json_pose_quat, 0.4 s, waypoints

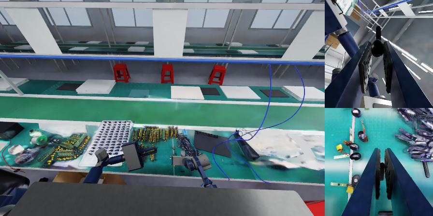R 479 -131 39, 50 -1 -87, -1 -100 0, 5. L 429 52 243, 15 -95 26, 62 30 73, 14. Base. Camera 111 0 848, 75 2 -66, 3 -100 1
{"right": {"position": [0.479, -0.131, 0.039], "rotation": [0.003, 0.966, -0.005, 0.258], "gripper": 0.005}, "left": {"position": [0.429, 0.052, 0.243], "rotation": [0.764, 0.551, 0.254, -0.219], "gripper": 0.014}, "base": [0.000, 0.000, 0.000]}

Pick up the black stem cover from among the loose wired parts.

{"right": {"position": [0.477, -0.132, 0.043], "rotation": [0.002, 0.937, -0.007, 0.349], "gripper": 0.002}, "left": {"gripper": 0.009}}
